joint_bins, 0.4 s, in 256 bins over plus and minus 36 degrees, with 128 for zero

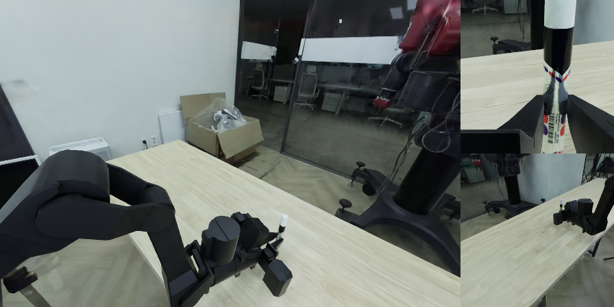R joints -18 148 65 74 0 0, 541 -177 71, 94 -31 -16, -31 -95 -1, 11. Camera 219 -275 462, 69 56 -45, 65 -76 5

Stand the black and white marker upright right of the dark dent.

128 128 128 128 129 128 134
